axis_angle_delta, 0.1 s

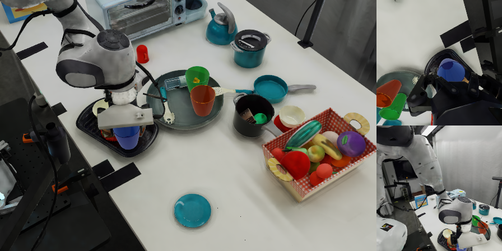R 375 -74 74, -1 4 -100, -88 47 2, 77. Camera 102 -756 982, 37 51 -78, 81 -58 0

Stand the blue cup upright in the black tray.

position: 0.2 -1.0 -0.6; rotation: -0.99 -0.05 -0.16 2.4; gripper: 5.7
